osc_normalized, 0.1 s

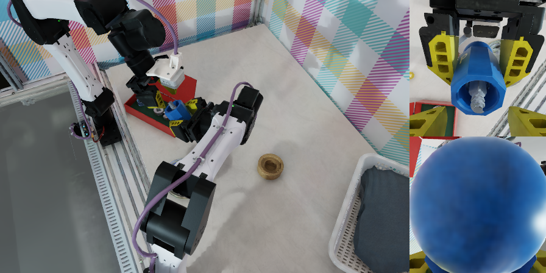R 192 56 230, -52 79 -33, -83 -56 -5, 50. L 171 81 284, 32 -40 -86, -79 -62 0, 47. Camera 46 -413 865, 23 50 -83, 91 -42 0

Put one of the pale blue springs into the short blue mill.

[0.000, 0.000, 0.000, 0.000, 0.000, 0.000, 0.18, -0.031, 0.086, 0.065, 0.039, -0.029, -0.040, -0.02]
